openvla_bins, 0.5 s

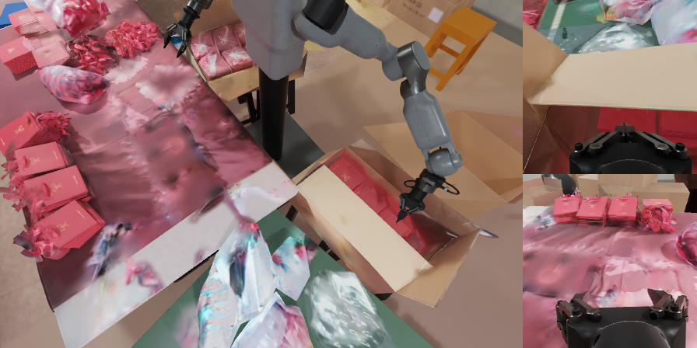R -393 -532 1148, -54 80 25, -74 -60 31, 89. L 535 187 1037, -28 82 51, -71 -53 46, 0. Camera 1284, -2 -44 -90

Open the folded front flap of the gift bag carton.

128 128 128 128 128 128 255 128 130 130 128 128 128 0
